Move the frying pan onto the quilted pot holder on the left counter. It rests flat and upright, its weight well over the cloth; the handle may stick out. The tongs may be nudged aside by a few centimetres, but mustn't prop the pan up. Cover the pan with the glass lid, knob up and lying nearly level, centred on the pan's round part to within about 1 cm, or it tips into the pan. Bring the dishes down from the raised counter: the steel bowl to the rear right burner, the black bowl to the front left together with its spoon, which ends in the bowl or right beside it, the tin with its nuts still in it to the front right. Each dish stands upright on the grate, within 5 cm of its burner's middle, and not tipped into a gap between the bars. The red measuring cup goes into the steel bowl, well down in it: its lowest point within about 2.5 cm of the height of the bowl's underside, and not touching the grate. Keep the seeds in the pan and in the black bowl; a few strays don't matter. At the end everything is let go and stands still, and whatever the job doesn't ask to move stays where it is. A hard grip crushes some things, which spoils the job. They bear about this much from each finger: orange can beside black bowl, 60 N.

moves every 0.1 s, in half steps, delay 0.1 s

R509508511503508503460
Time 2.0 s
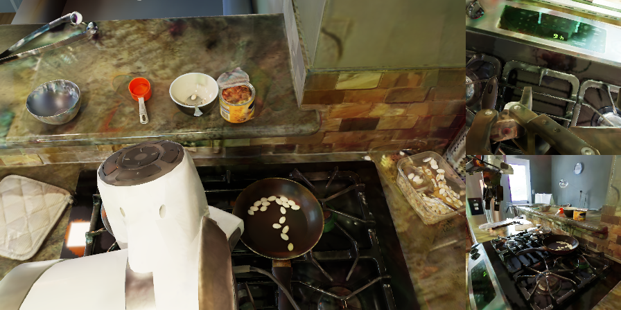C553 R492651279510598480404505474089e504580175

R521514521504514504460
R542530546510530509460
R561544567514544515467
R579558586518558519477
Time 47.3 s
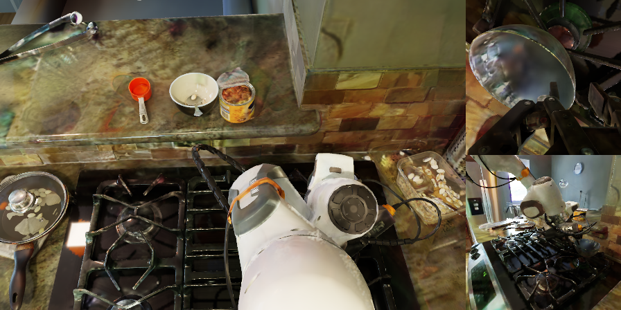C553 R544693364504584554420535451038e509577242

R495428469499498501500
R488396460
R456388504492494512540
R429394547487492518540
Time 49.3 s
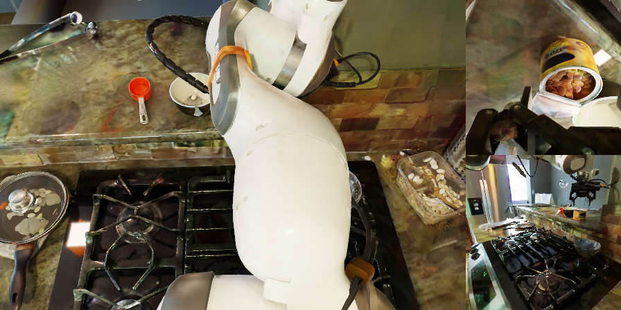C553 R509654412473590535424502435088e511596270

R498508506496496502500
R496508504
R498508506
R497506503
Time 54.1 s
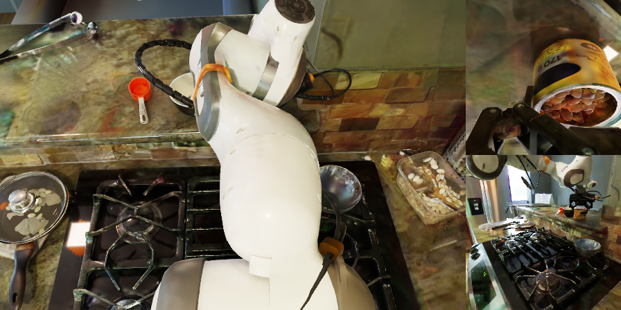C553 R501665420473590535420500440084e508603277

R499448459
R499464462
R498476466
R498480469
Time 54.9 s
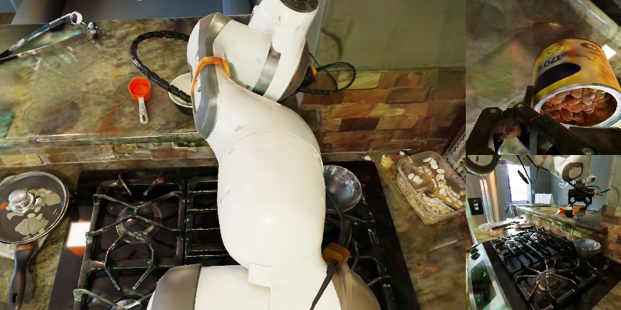C553 R501660416474590535420500440084e508599273

R499492486
R498500493
R497506500
R496506504
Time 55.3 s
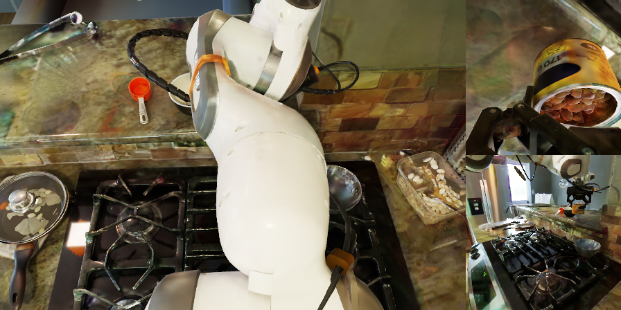C553 R501658414474590535420500440084e508597271

R496502507
R498500509
R498498509
R498498509
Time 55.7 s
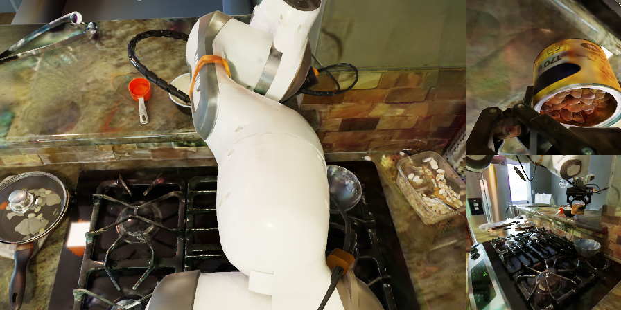C553 R501659413473590534420499440084e508597271

R501498508
R501500508
R501500508
R501500508
R511500491501504499490
R520500475501508499490
R541504435501520499490
R557508396500530500490
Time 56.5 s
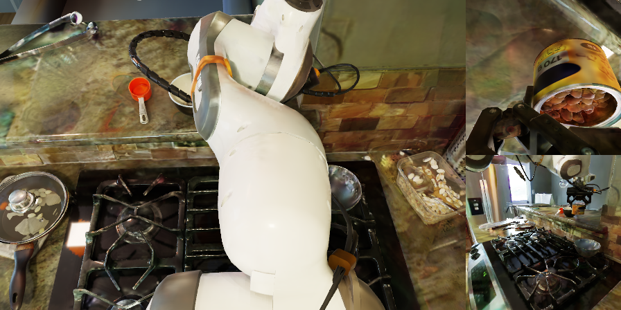C553 R503659413474590536419500442084e508594268

R576516351499540499490
R587520318499546499490
R590530296497550497490
R588536286497552500490
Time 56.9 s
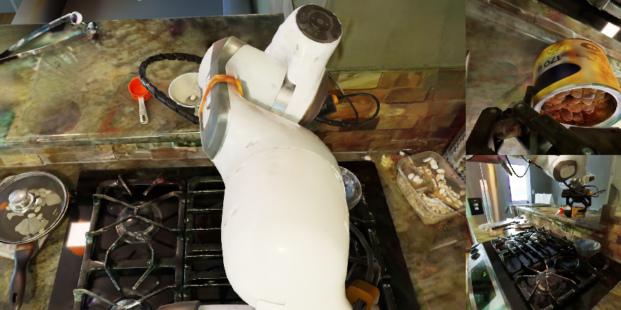C553 R515662398482589541409500459084e508585256

R585542284497552500490
R583546285499552499490
R582546290500552500490
R582546292500552497490
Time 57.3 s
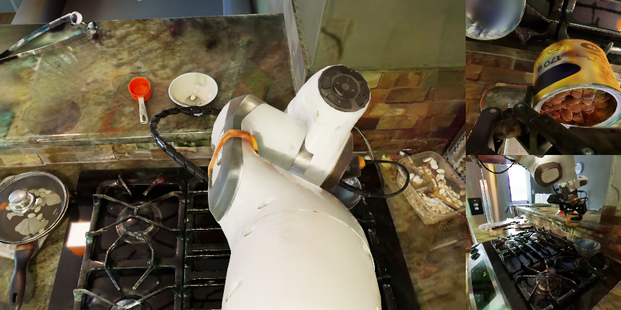C553 R527667376490590543402499480084e507576239

R584544297500550497490
R581542300500550497490
R579538305503548497490
R576536311503548497490
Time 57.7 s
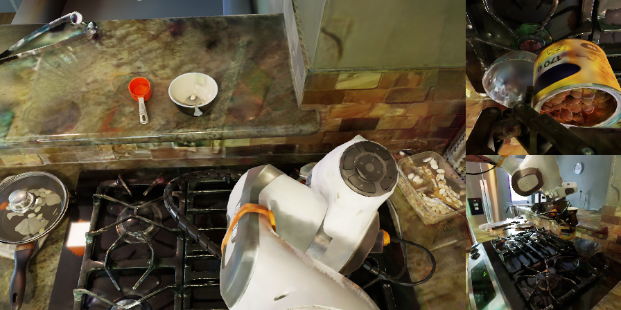C553 R543676348503590543400499509084e505572220

R569534326503544497490
R563532339503542497490
R548538364503536497490
R540546383503530497490
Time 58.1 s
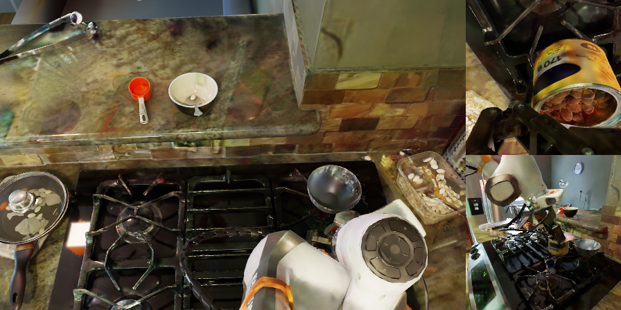C553 R555682326512590541405499530084e501571209

R525556415503522497490
R513562440503514497490
R503558463503508497490
R500552479
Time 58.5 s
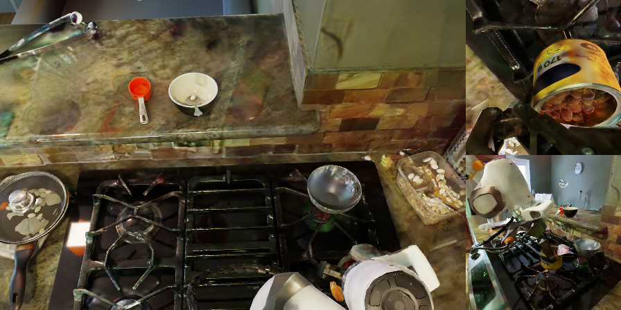C553 R559690316517590540408500538084e501571208

R498546490
R496540496
R494532498
R496528496
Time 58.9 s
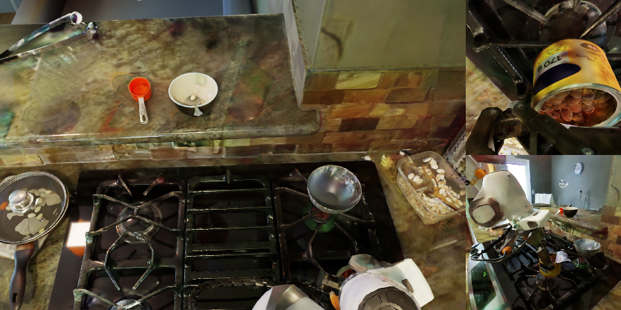C553 R559696315517590540408501539084e503571211

R496518496
R497512495
R497506495
R495504493
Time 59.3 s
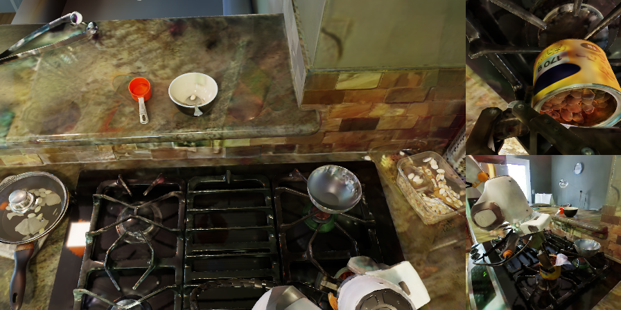C553 R559698315517590540408500540084e504571214

R495502493
R495502493
R495502493
R497502495
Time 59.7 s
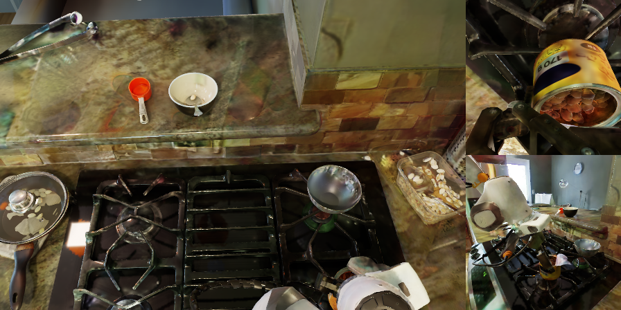C553 R559698315518590540408500540084e505571214

R498500496
R497500495
R497500495
R497500495
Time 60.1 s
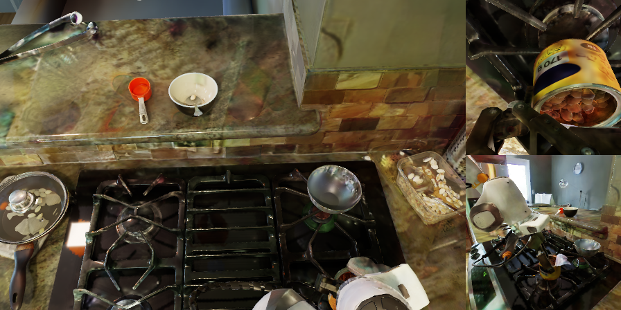C553 R559698315518590541408500539084e505571213

R498500496
R497500497
hold
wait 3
R500500500499500501514
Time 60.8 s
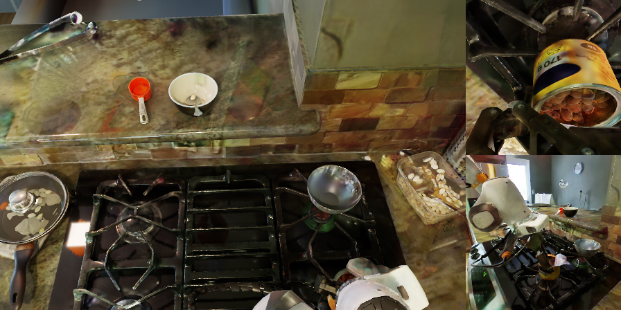C553 R558698314518590541408500539084e505571213

R500500500499500501505
R500500500499500501505
hold
hold
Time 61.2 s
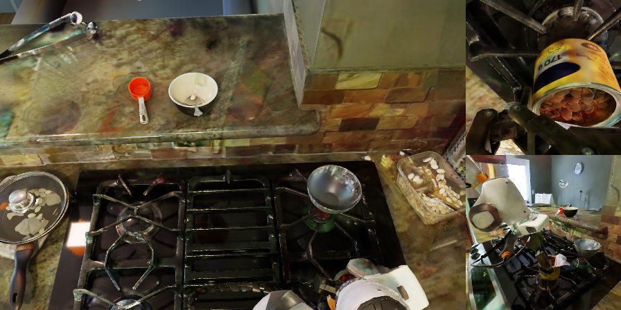C553 R558698314518590541408500539089e505571213

hold
hold
hold
hold
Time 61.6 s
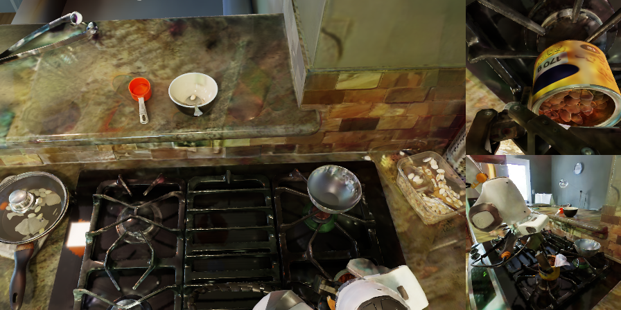C553 R558699314517590540408500539089e505571213

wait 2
R501486501
R499470499
R498456496
R498446493
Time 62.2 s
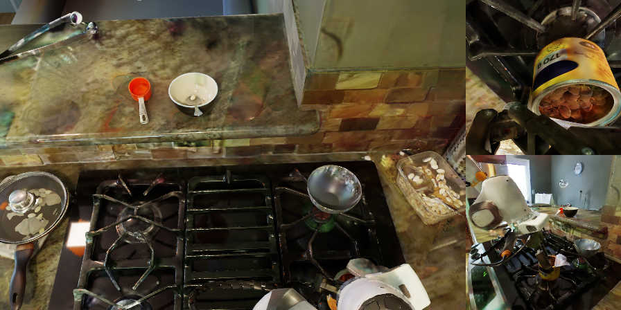C553 R558696314516590540408499539089e503571210

R498422493
R498402493
R477384525500502500460
R457374558499502501460
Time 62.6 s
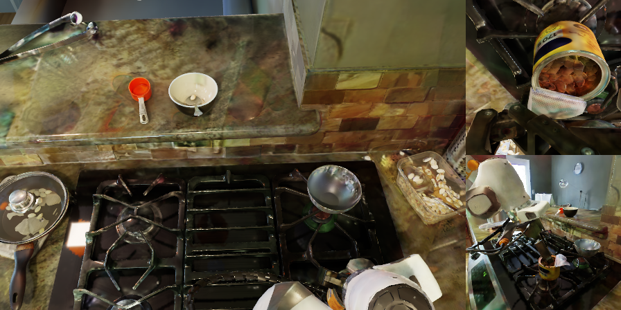C553 R557684315515590541407498538086e498572202

R431386596496504504460
R417402621495504506467
R413420637492504509477
R414432648492504509487
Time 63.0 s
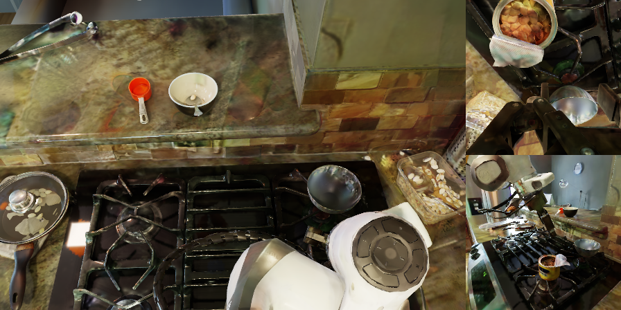C553 R544665329511590541407495537045e494573199

R415444660491504510500
R414452667491504510500
R413462674489504512500
R412470678489504512500
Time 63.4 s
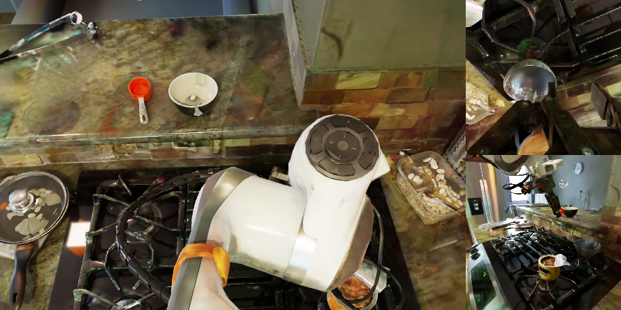C553 R529653348506592539407491536042e497572210

R409482684491504513500
R406492687491506513500
R406504687492506512500
R405514689492506512500
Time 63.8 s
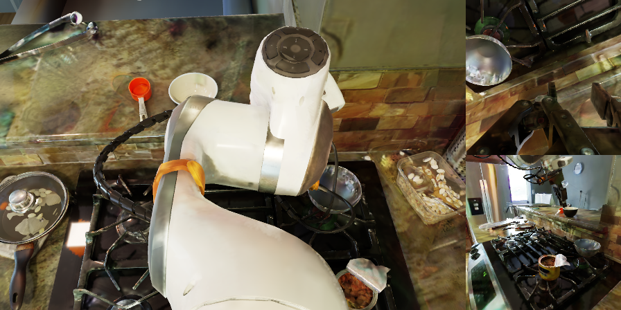C553 R514647371500593536408486536042e502574229

R412520681492506512500
R416524674492506512500
R429524659494506510500
R436524644495506509500
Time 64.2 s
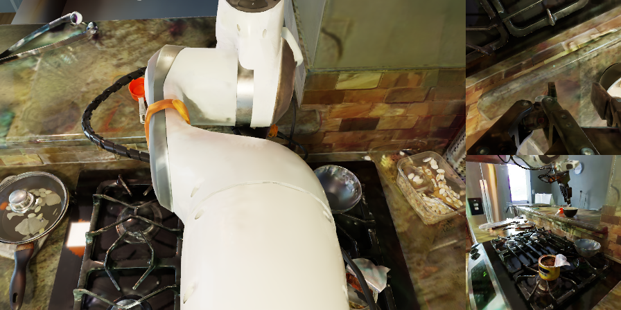C553 R500646392495594534408482536042e505580249

R448524625496506507500
R456524610498506506500
R469524590498506506500
R476524575497508503500
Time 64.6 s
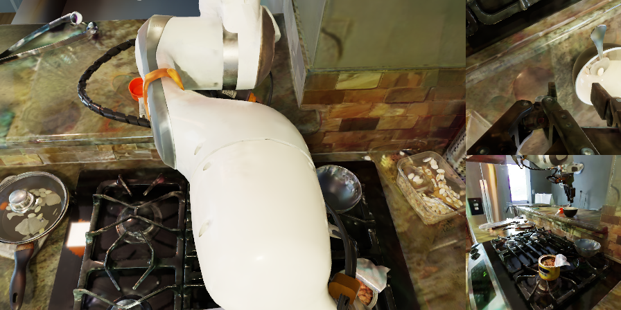C553 R492647405491594532409480535042e506589263

R488524556499508501500
R495522541500508500500
R499524528500508500500
R503524521499508499500
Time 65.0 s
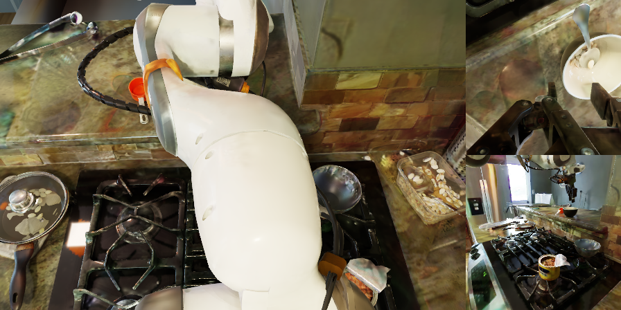C553 R490646409490594532409478535042e506594268

R503524518499508499500
R501526517499508499500
R500524516499506499500
R498518511
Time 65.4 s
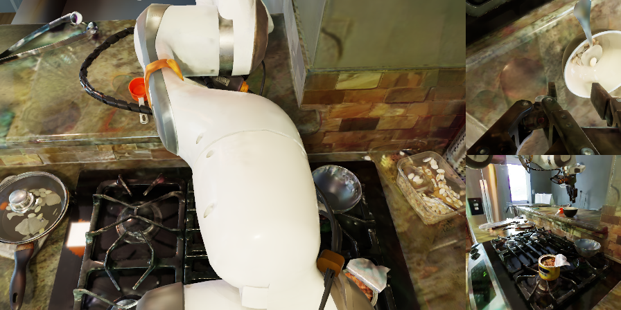C553 R491648410492595532410480538042e506595270

R498508509
R499500504
R500494500
R500494497
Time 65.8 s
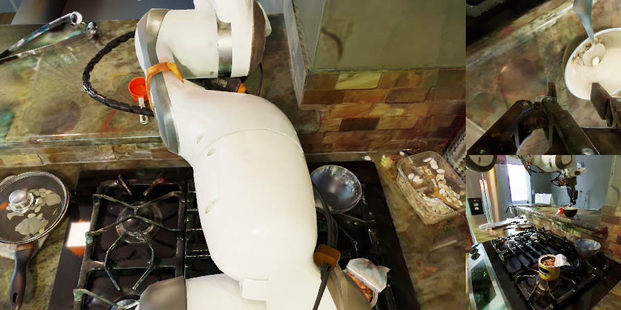C553 R491650412492594532410479539042e506597271

R501498496
R501500496
R501502496
R501500496
R501500496
R501500496
R501500496
R499516499
R496530502
R493552507
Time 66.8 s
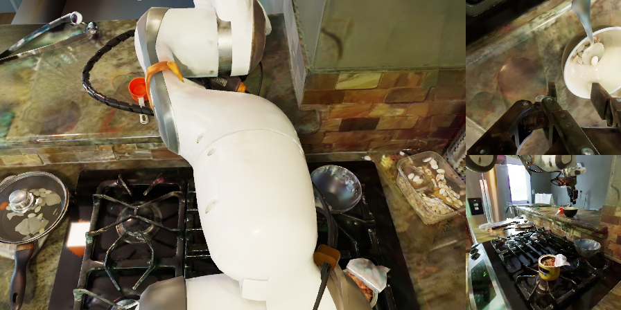C553 R490650412492595531410480539042e506597272

R491568513
R491570522
R493566526
R494552524
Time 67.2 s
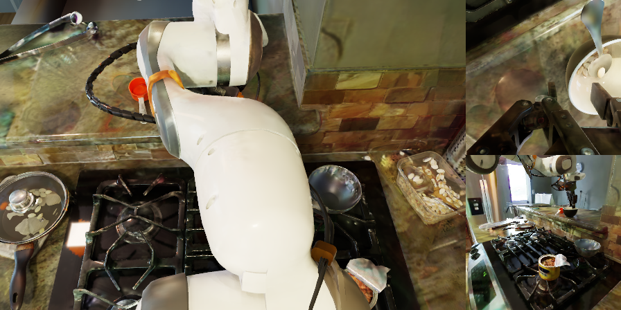C553 R489659412492595529410480538042e506599273

R497542521
R498532520506502500500
R500528518506502500500
R501520517506502500500
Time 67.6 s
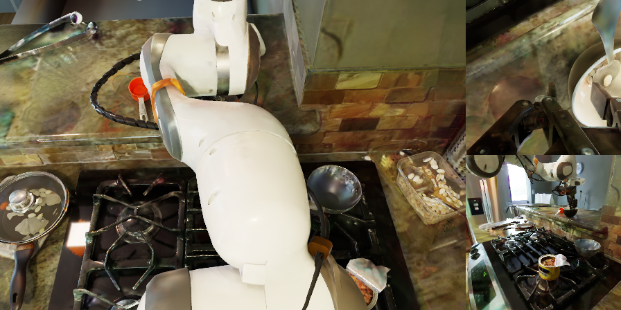C553 R489664414491595529410480538042e506601275

R501514514506502500500
R502508513506502500500
R502506513506502500500
R501506511506502500500
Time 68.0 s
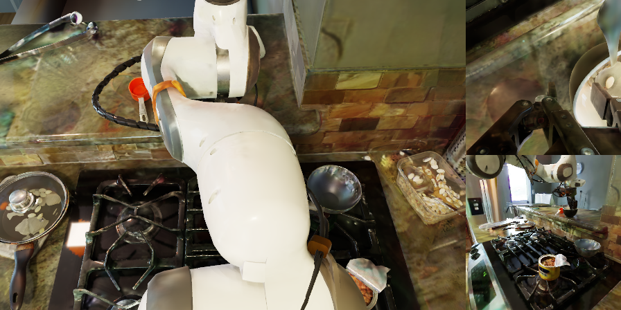C553 R488665414491595529410480538042e506601275

R501506511506502500500
R501506508504502498460
R502506504503502500460
R501504501500502500461
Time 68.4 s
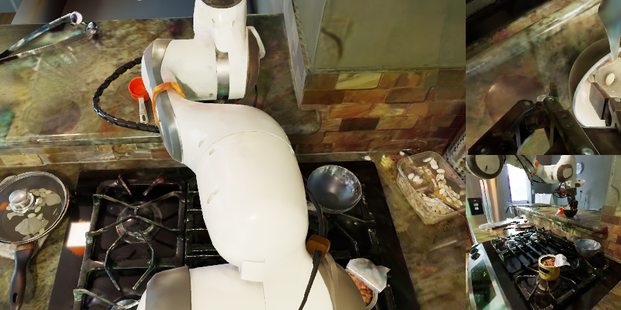C553 R489666416492595532410479538029e505602276

R500502500500500500471
R500498500500500500481
R499498499500500500491
R499496499500500500495
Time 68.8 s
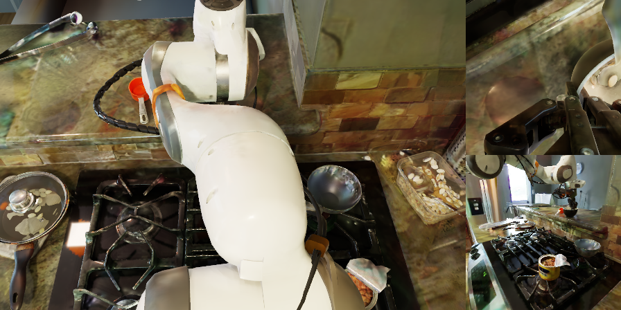C553 R489666416492595532410479539005e505602276

R499496499500500500495
R500496500500500500495
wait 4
R500476497
R500456494
R500438482
R502428467
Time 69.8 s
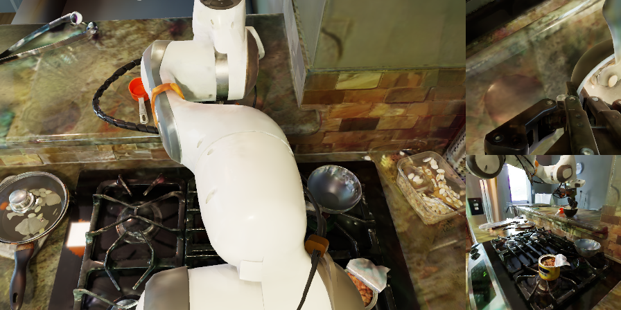C553 R489664416492594533410479538005e505601275

R503436460
R503448457
R503470463
R504488469
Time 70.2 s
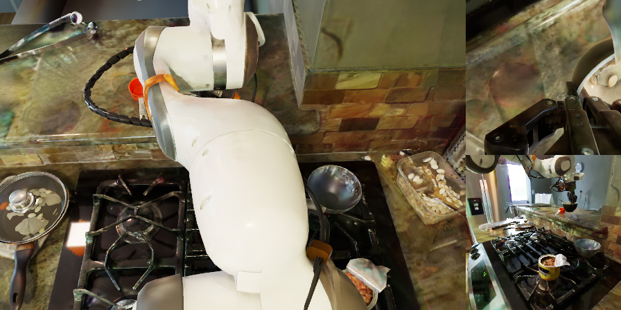C553 R489655413493594534410480538005e505598272

R503496476495500503495
R503500479496500504495
R502498480496500504495
R500494482
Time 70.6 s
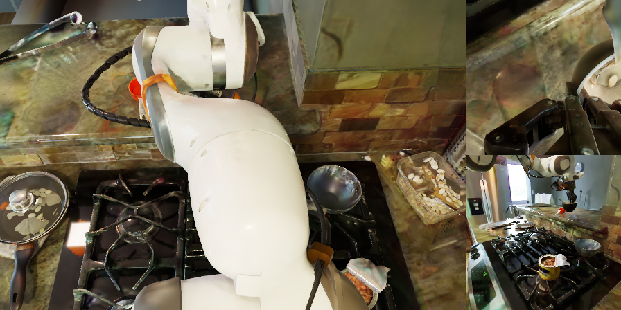C553 R489656412493594533410480539005e505596271

R500492484
R501494487
R498496490
R497500495
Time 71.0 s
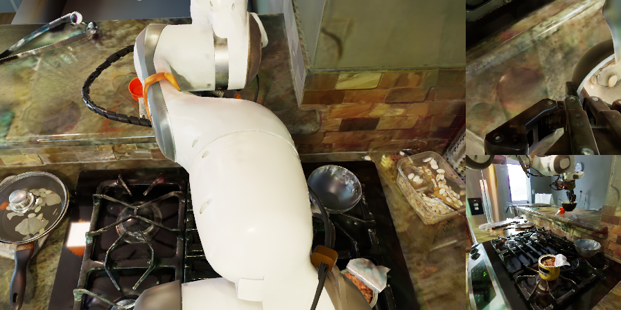C553 R489655410492594532411479540005e505595270

R497502500
R497502503
R499502504
R499500504
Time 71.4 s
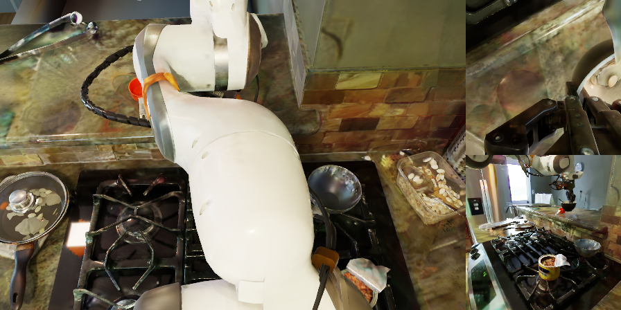C553 R489655410492595532410479539005e505594269

R499500504
R499502504
R500502506
R500502506
R500502506
R496502483500498500495
R493502462
R484504416499492499495
R480502375500490497495
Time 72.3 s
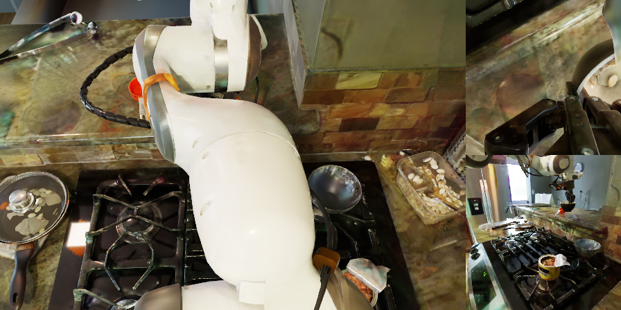C553 R488656408491595530410479538005e505593267

R472506336502486494495
R468512306501486493495
R467524289502486491495
R468534282502486491495
